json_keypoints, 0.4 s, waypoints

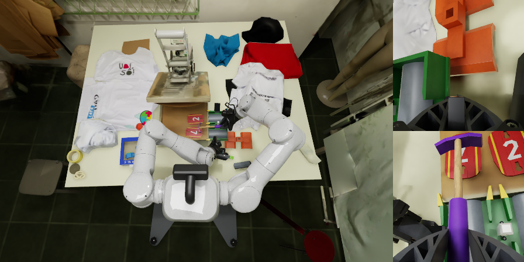R 398 -168 211, -18 53 -83, 97 -5 -24, 19. L 316 -162 94, 52 -43 -74, -82 -1 -57, 10. Camera -15 -31 1343, 32 2 -95, 2 -100 -1
{"right": {"points": [419.0, -231.1, 310.5, 379.0, -166.7, 215.5, 416.6, -168.5, 206.3]}, "left": {"points": [254.0, -110.4, 182.6, 304.2, -162.1, 85.6, 328.8, -161.8, 102.7]}}

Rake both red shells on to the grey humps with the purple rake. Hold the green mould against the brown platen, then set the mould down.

{"right": {"points": [419.9, -206.8, 299.8, 389.3, -141.8, 203.2, 408.7, -142.8, 198.4]}, "left": {"points": [252.9, -108.4, 181.4, 306.6, -159.4, 86.5, 323.1, -159.2, 97.8]}}
